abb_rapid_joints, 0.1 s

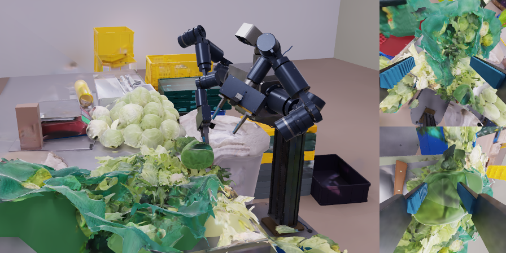R joints 34 106 132 102 166 3 54, 275 42 154, 13 61 -78, 12 78 62, 49. L joints -35 40 -25 -101 85 -114 91, 365 433 392, 58 0 -82, 49 -80 35, 92. Camera 953 1675 880, -32 -88 -34, -94 34 0
T_ROB_R: MoveAbsJ [34.3,105.5,132.3,102.4,165.9,3.2,54.4], vmax, fine, tool0;
T_ROB_R: g_MoveTo 49.0;
T_ROB_L: MoveAbsJ [-35.2,40.5,-24.6,-100.8,85.4,-114.1,90.8], vmax, fine, tool0;
T_ROB_L: g_MoveTo 92.0;

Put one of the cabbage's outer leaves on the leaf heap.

T_ROB_R: MoveAbsJ [35.3,105.2,132.7,103.3,165.9,3.1,54.7], vmax, fine, tool0;
T_ROB_R: g_MoveTo 45.1;
T_ROB_L: g_MoveTo 90.9;
